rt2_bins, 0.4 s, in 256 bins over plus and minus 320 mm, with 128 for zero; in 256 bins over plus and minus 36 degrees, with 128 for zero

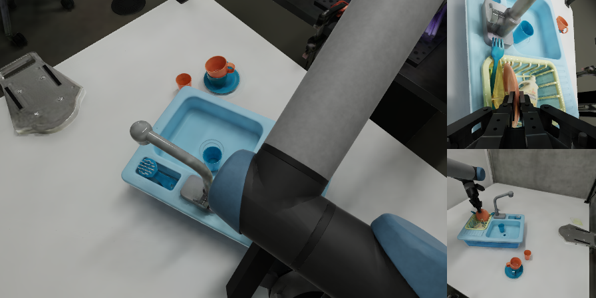R 662 160 144, -39 -59 -71, -79 -18 59, 5. Camera 795 203 685, -29 -34 -89, -74 67 -2

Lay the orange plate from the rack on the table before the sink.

0 129 128 130 128 128 128 255
